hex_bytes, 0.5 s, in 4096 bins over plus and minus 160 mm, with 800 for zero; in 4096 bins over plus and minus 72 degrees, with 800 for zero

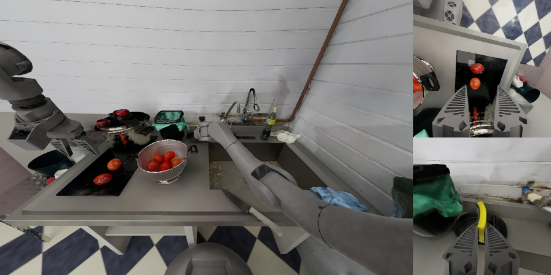R -46 439 740, -16 53 83, 98 0 19, 17. L -512 322 371, -18 95 25, -97 -13 -20, 84. Base. Camera 514, 1 54 84, 100 -1 0

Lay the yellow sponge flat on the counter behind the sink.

81A7DA7FA80C8047FBEB88008008008008008004B9800800800
